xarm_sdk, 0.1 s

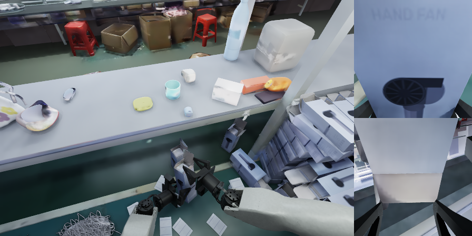R 499 5 299, 74 66 -12, -64 75 18, 61. L 459 30 148, 57 -75 -34, -64 -66 38, 67. Base. Head 0 49. Camera 158 60 992, 66 0 -75, 0 -100 0
right.set_servo_cartesian([499.0, 5.1, 299.2, 123.9, 77.5, 164.8])
right.set_gripper_position(578)
left.set_servo_cartesian([458.6, 30.0, 147.6, 131.4, -59.5, 0.1])
left.set_gripper_position(636)
base.move(0.0, 0.0, 0.0)
head.move(0.0, 48.7)

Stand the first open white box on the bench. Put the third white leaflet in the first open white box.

right.set_gripper_position(590)
left.set_servo_cartesian([458.4, 30.0, 147.5, 131.4, -59.5, 0.1])
left.set_gripper_position(610)
base.move(-0.2, 0.0, 0.0)
